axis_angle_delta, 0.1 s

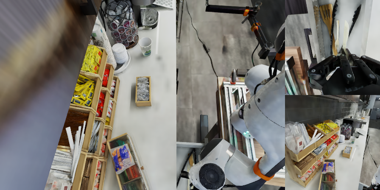R 265 313 42, 0 -1 -100, 100 -3 0, 8. Camera 393 352 932, 17 -44 -88, -98 -14 -12

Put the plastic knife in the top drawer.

position: 0.1 0.7 -4.0; rotation: 0.60 0.05 -0.80 1.2; gripper: 0.0
